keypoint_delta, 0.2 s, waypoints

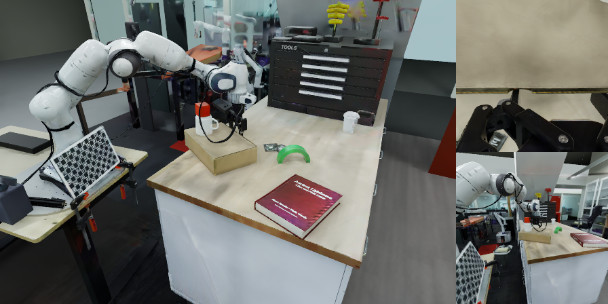R 35 586 1231, -3 100 -1, -49 0 87, 88. Camera 642, 0 49 87, 100 1 0

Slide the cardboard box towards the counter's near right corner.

R463498482493500502491499490
